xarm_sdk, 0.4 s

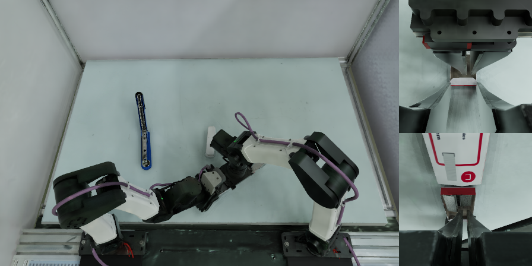R 179 -33 19, -4 10 -99, -81 -59 -2, 6. L 164 -1 21, 50 -69 -52, -81 -59 0, 35. Camera -170 3 961, 51 4 -86, 2 -100 -4
right.set_servo_cartesian([179.3, -33.4, 19.1, -178.8, 6.0, -53.9])
right.set_gripper_position(57)
left.set_servo_cartesian([164.2, -1.0, 21.3, -179.9, -58.4, -54.2])
left.set_gripper_position(340)

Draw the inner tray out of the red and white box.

right.set_servo_cartesian([184.6, -39.9, 19.5, -178.8, 6.0, -53.9])
right.set_gripper_position(63)
left.set_servo_cartesian([164.2, -1.0, 21.3, -179.8, -58.4, -54.3])
left.set_gripper_position(317)
